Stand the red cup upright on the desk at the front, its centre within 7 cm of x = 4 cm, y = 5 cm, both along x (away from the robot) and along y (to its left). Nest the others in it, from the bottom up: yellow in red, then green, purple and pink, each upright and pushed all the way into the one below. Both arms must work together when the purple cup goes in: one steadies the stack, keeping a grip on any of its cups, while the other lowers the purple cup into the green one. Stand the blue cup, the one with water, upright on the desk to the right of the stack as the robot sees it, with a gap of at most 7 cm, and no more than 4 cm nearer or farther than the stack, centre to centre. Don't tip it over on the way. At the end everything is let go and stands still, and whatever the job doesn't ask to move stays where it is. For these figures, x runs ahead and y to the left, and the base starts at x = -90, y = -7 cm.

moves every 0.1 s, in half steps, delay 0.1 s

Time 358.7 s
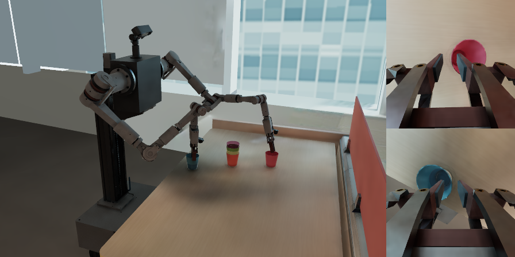C519 R498702692499599514516514402027e443668633 L618703718521595478465486407028e533641791 E500556

hold
hold
hold
R500500500498500501473 L499498496500500500472
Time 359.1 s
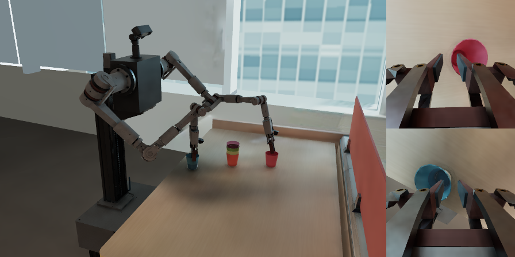C519 R498703691499599513516513402027e443668632 L618704718521595478465486407028e533641790 E500556

R500500500498500501473 L498498494500500500472
R501498502500500500484 L499498496500500500484
hold
R500486500 L500480500
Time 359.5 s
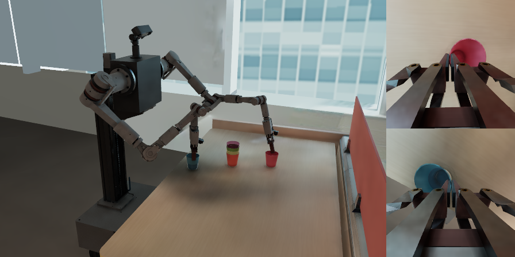C519 R498703691499599513516513402003e443668632 L617704718521595478465486407003e533641790 E500556

R500472500 L500462500
R501460502 L502436499
R501452502 L502418499
R503470501 L503404497
